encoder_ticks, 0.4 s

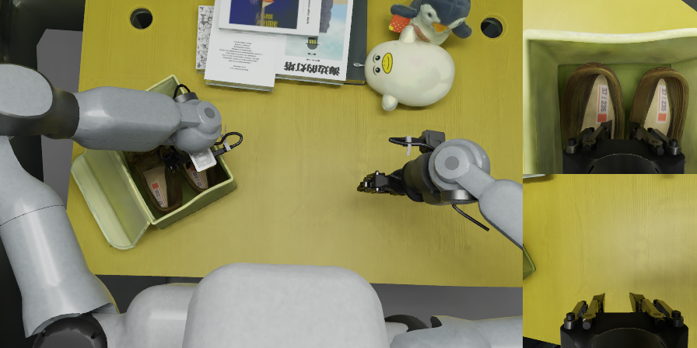R joints 45 6 -105 122 141 -41 37, 291 -239 140, 0 33 -94, 0 -94 -33, 37. L joints 146 65 -71 -101 -5 11 55, 336 172 56, -13 18 -98, -49 85 22, 24. Camera 115 -18 1338, 17 1 -99, 3 -100 0
2565,2119,853,3434,3653,1579,2464,37,3704,2793,1243,894,1987,2175,2673,24

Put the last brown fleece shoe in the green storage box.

2565,2119,853,3434,3653,1579,2464,38,3691,2788,1239,885,1978,2168,2686,27
